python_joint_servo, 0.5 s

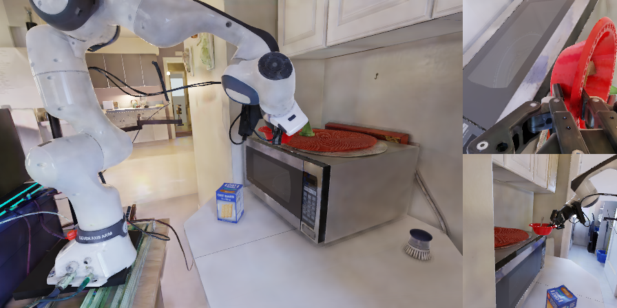R joints -29 -7 23 -131 67 120 -20, 558 117 380, 30 75 -59, 24 54 80, 18. Camera 287 -615 537, 14 95 -27, 99 -15 -4
arm.servo_j([-0.506, -0.127, 0.407, -2.287, 1.175, 2.100, -0.352])
arm.gripper.move(0.018)

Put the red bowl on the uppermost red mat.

arm.servo_j([-0.443, -0.044, 0.491, -2.184, 1.211, 2.300, -0.227])
